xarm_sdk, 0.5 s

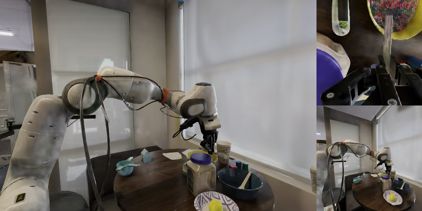R 720 2 148, 29 17 -94, 91 25 33, 15. Camera 165 -555 427, 44 90 -7, 90 -44 -2
arm.set_servo_cartesian([720.4, 2.1, 147.5, 160.6, -4.7, 107.2])
arm.set_gripper_position(146)

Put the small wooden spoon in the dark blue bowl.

arm.set_servo_cartesian([765.8, -75.4, 139.9, 172.5, -25.2, 45.0])
arm.set_gripper_position(0)
